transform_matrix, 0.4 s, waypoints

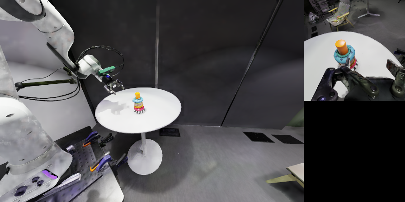R 467 168 220, 30 -77 -57, -95 -25 -16, 84. Camera 192 -485 498, 61 63 -49, 72 -70 -1
matrix: 0.020 -0.953 0.301 0.467 -0.587 -0.255 -0.768 0.168 0.809 -0.161 -0.565 0.220; gripper: 0.084

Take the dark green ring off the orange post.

matrix: 0.323 -0.762 0.561 0.516 -0.381 -0.647 -0.661 0.180 0.867 0.000 -0.499 0.197
